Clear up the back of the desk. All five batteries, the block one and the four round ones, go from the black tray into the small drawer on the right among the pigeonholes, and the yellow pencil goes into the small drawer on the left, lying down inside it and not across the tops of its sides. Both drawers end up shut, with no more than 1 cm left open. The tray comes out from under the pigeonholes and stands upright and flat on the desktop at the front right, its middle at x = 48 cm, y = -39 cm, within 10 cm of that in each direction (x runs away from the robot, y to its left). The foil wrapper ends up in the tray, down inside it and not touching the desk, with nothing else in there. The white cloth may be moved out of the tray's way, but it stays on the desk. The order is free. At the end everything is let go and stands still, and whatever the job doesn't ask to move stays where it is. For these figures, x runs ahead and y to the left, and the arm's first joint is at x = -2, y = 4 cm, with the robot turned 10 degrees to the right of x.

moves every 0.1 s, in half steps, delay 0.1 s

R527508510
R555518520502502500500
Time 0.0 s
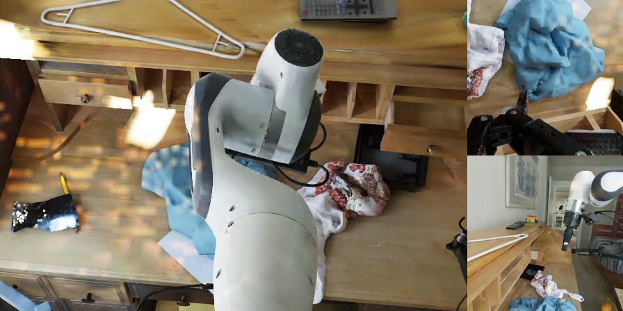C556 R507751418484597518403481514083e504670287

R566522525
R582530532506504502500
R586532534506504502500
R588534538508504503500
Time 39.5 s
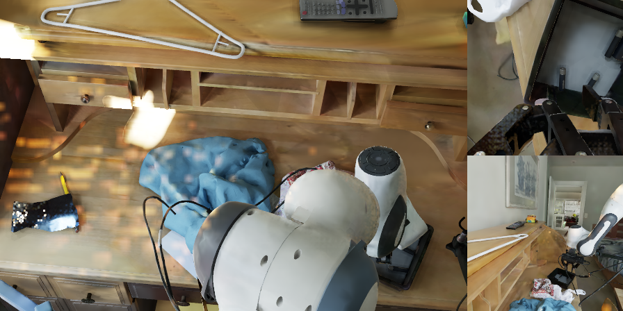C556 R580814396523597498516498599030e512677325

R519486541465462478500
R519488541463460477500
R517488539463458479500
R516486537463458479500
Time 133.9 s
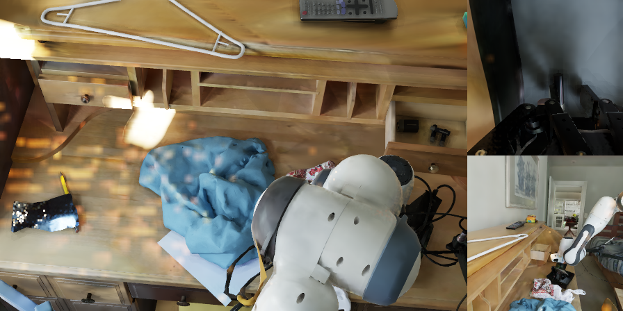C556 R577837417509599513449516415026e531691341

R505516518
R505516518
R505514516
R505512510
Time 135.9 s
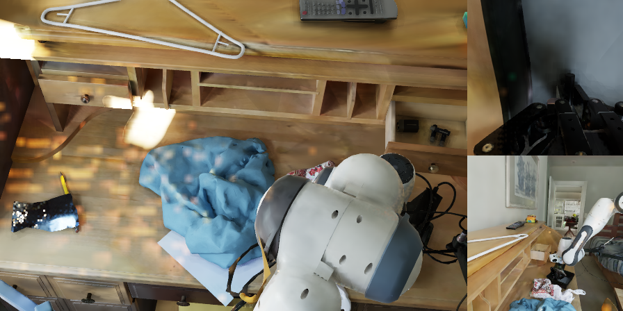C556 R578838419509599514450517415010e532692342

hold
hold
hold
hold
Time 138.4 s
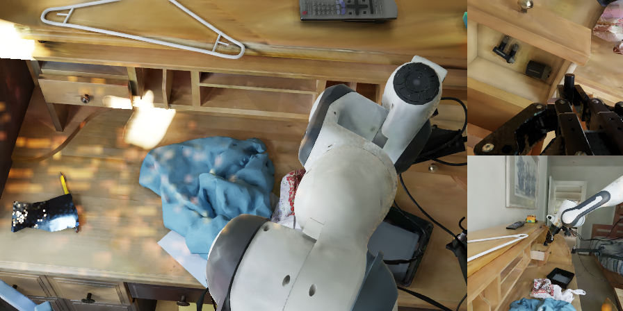C556 R583769444519588543405527486010e517675320

R569542541526548506491
R578546537524550504491
R582544536522550501491
R566526531518538499491
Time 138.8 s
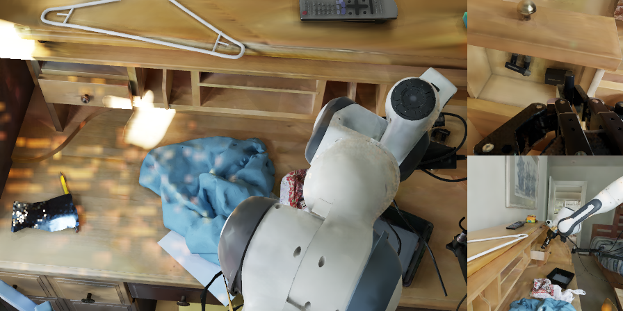C556 R592778449526585546403523511010e520679328

R560522530514530497491
R556516530512524497491
R554514530512522497491
R550512527512520497491
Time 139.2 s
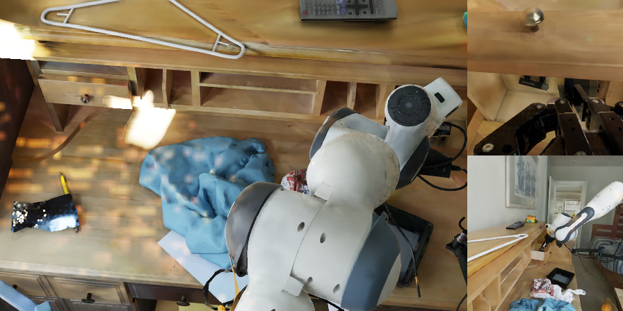C556 R599785452532583545406522527010e522684336

R542508525510514497491
R537504523508510497491
R531498520508506497491
R529494518508504497491
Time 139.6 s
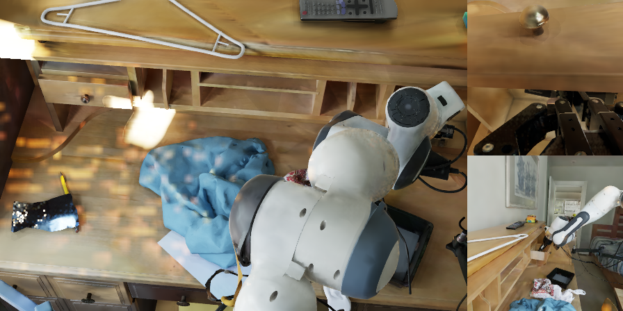C556 R603790455535583544408521533010e523688342

R527492516508504497491
R527494514508504497491
R527494514508504497491
R527490510508504499491
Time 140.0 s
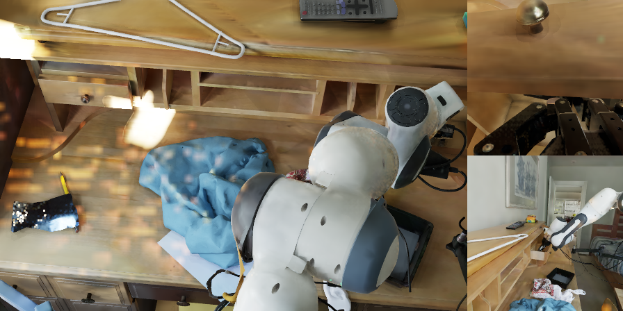C556 R604793457536583544408522533010e524690344

R526486508508504499491
R524480506508504499491
R520478503508504499491
R518478503508504499491
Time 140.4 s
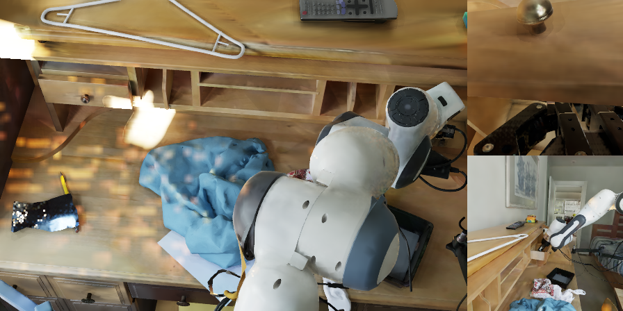C556 R605794458536582543409523534010e525692345

R516478501508504499491
R514482501508502499491
R508486499
R502492498
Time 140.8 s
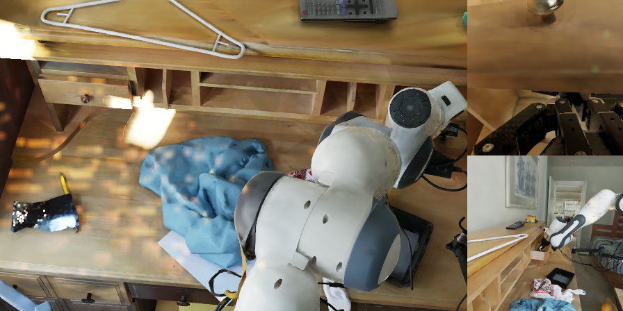C556 R607792458538581545409522536010e525692345

R496496498
R492498499
R492498497
R494498498
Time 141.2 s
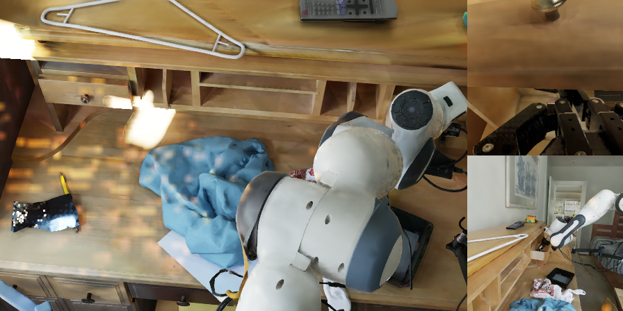C556 R608791458538580546409521537010e526692345

R498498496
R498498494
R498498494
R498500494
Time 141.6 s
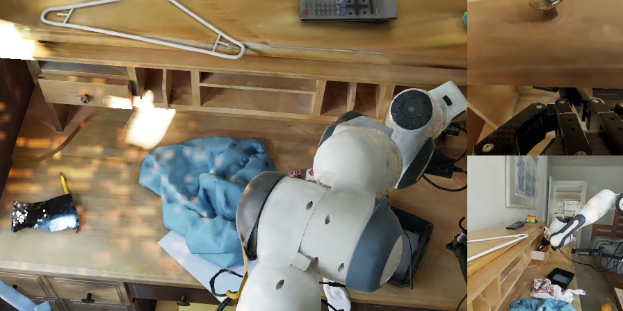C556 R608791459538580547409522536010e526692345

R496500494
R496502496
hold
hold
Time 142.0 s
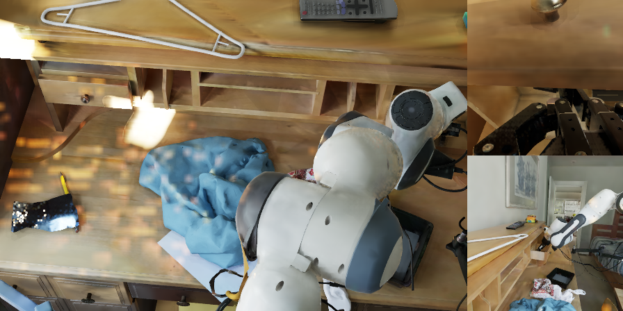C556 R607791458537580546409522536010e525691344

hold
hold
hold
R502500500500500500514
R502500500500500500512
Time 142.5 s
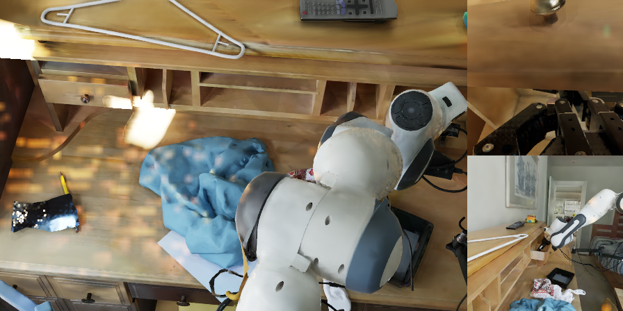C556 R607791458537580546409522536010e525691344

R502500500500500500512
R502500500
R502500500
R500500502
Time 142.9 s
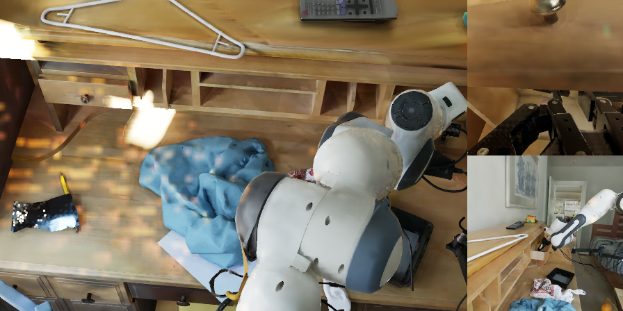C556 R607791458537580546409522536022e525691344

R500500502
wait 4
R491468485500502498500
R480438469500504498500
R489412449499512486479
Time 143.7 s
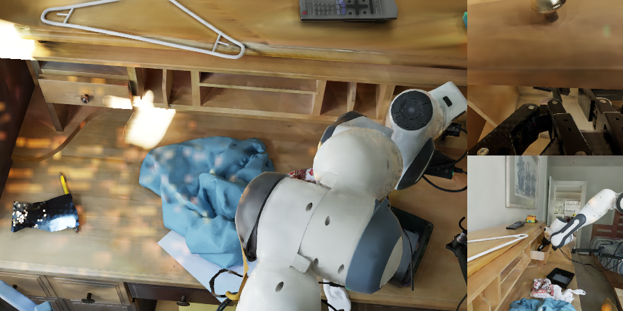C556 R607790458538580547409522536022e524690344

R489428449499512488479
R494430441499518482482
R495456454499516486492
R496460440499516482500
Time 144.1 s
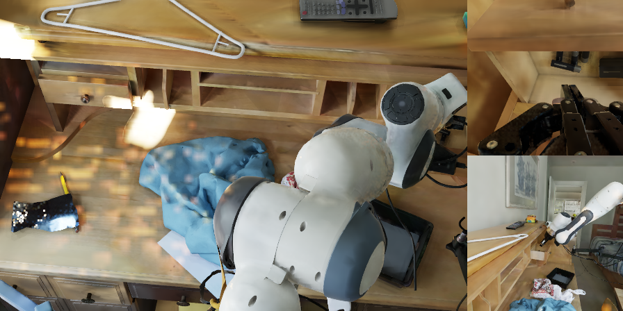C556 R608778452546576545413530539000e517685339

R493462427499514478500
R491464421502514476500
R471486420501508480500
R453510425499502486500
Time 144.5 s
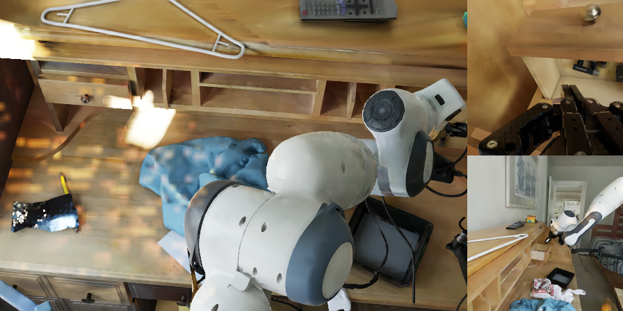C556 R608772442557571540419540544001e507682336

R447526430497498488500
R445544448499492492500
R448556464500488494500
R463546479500490496500
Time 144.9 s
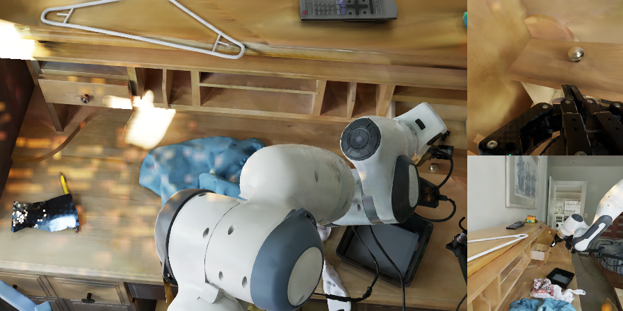C556 R600777432558570540419544540001e499681333

R476548492502490498500
R481548509504488502500
R489534513504490500500
R499518510504494500500
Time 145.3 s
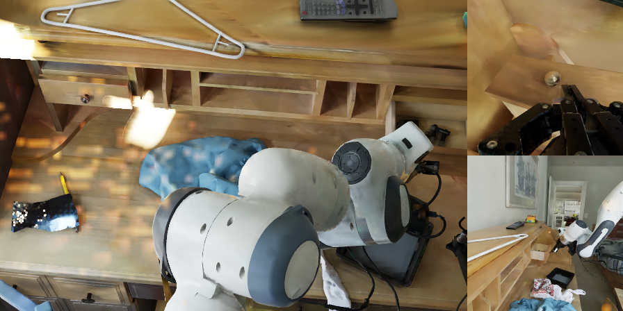C556 R595786430555571544417543535001e499682335

R508502537
R507498567
R510494593
R517492605
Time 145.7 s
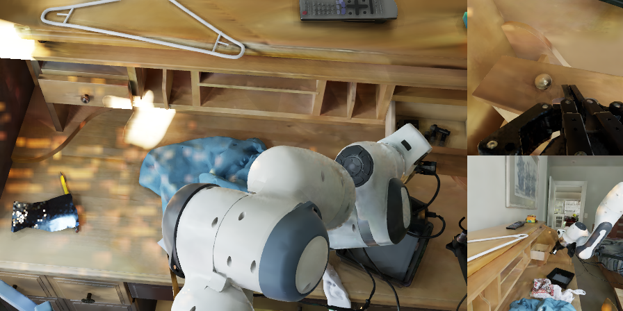C556 R594788433553571546415541533001e502683337

R523494608
R522494614
R520496588502504496500
R518498583502506496500
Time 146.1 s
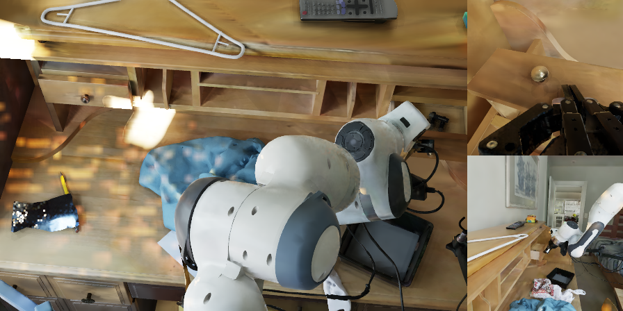C556 R595787447552571547415542532001e505686342

R519500577502506496500
R517502575500506496500
R516502561502506496500
R516502555
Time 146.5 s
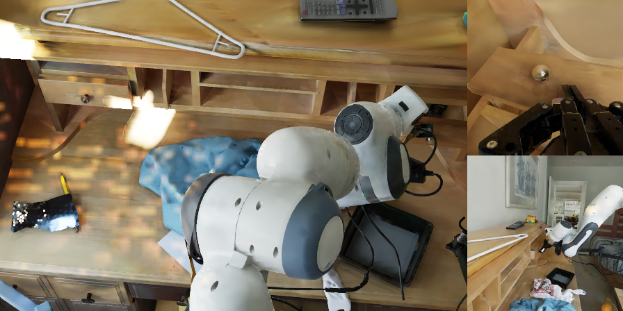C556 R596787454553571546415542532001e507689346

R515502551
R515502547
R513502541
R513502539
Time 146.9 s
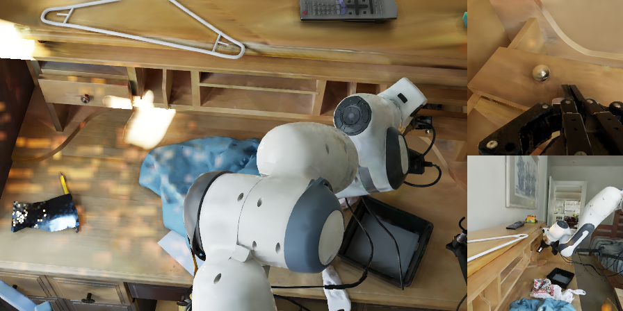C556 R597787459553571547415542532001e508691348

R512502537
R511502539
R511502539
R512502537
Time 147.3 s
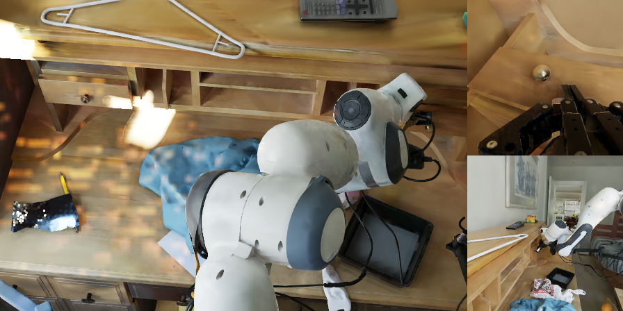C556 R597787462553571546415542533001e508692349

R510500533
R510500533
R508498533
R508498533
